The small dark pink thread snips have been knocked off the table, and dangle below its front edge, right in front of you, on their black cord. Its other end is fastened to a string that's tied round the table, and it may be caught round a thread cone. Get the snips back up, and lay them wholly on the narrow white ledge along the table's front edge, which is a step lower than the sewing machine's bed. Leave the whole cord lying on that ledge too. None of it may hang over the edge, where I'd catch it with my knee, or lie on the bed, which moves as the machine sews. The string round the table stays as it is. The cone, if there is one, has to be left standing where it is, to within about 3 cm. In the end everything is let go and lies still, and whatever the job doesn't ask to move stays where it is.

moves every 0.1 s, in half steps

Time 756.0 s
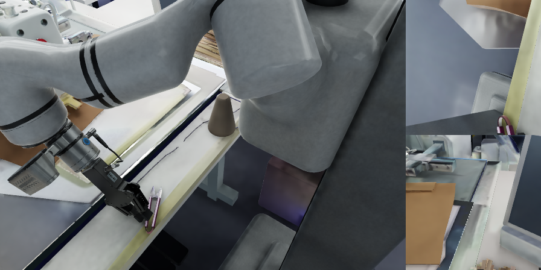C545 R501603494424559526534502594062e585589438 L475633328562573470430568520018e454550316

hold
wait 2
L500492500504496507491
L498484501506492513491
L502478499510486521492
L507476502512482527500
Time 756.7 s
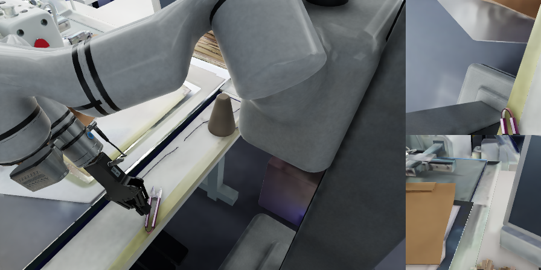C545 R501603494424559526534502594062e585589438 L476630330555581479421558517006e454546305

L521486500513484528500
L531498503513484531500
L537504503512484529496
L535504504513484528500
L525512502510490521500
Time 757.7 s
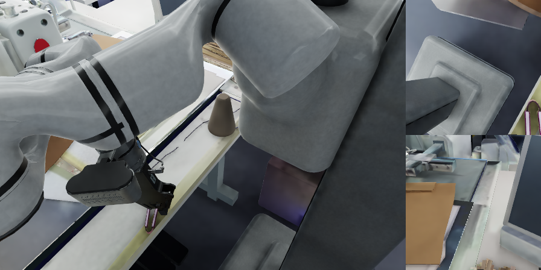C545 R501603494424559526534502594062e585589438 L483634332531595496406531512000e462540285

L484502500500508500500e498510507
L489502499500508500500
L487500498500510500500
L485500497500510500500
L487500498500506500500
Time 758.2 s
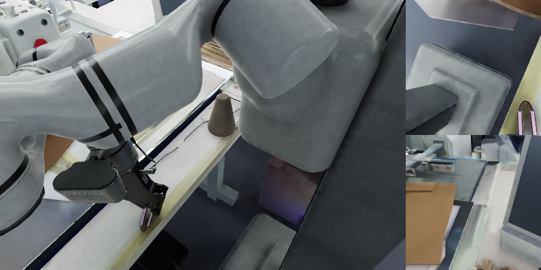C545 R501603494424559526534502594062e585589438 L480634332530595494407531520000e461541286

L489500499498506501500
L489500499497508500500
L492500499500506500500
hold
hold
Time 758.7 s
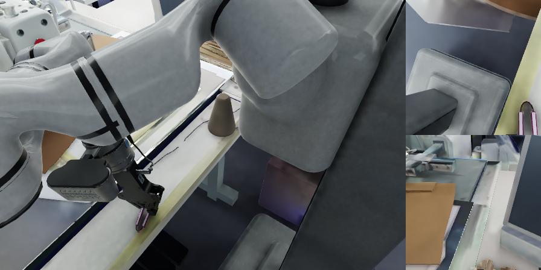C545 R501603494424559526534502594062e585589438 L479634332530595493408531523000e460541287

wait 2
L500488500500500500514
L502474499500500500505
L495444491498500501520
L487420485498502501516
L470412473498502501524
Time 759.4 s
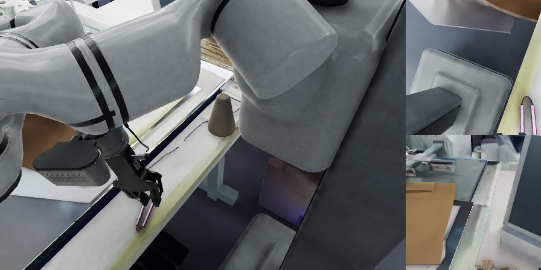C545 R501603494424559526534502594062e585589438 L478622331531595493408532524023e460533286

L459412464498500501513
L463434469497498503507
L475458477
L488480489e503496495
L495494497e500506497
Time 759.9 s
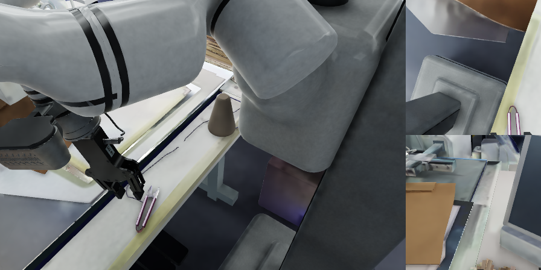C545 R501603494424559526534502594062e585589438 L472609326530595493408531524033e463524283

hold
hold
hold
hold
hold
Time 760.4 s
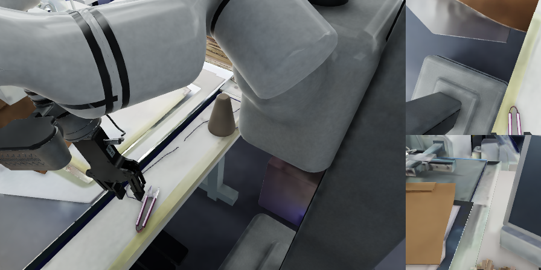C545 R501603494424559526534502594062e585589438 L472610326530595493408531524033e463524283

hold
hold
hold
hold
hold
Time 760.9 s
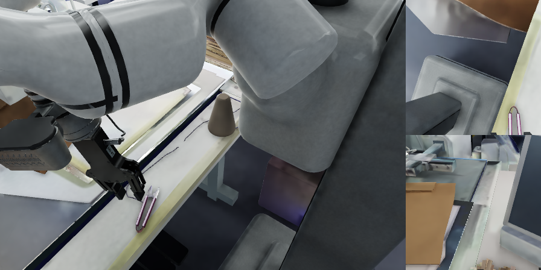C545 R501603494424559526534502594062e585589438 L472610326530595492408531524033e463524283

hold
hold
hold
hold
hold
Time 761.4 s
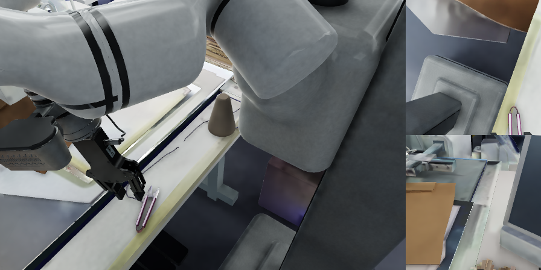C545 R501603494424559526534502594062e585589438 L472610326530595492408531524033e463524283

done
